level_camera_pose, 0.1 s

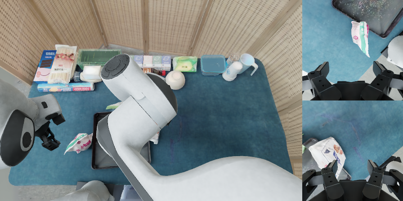R 27 593 155, 30 95 -9, 79 -30 -53, 60. L -355 592 99, -12 99 -8, 57 0 -82, 85. Camera 848, 0 93 36, 100 0 0
R507648289530595491579470447060 L411648275488599492557500418085

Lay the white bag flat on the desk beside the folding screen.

R499652291537592491585462463060 L411648274487599493557501418085
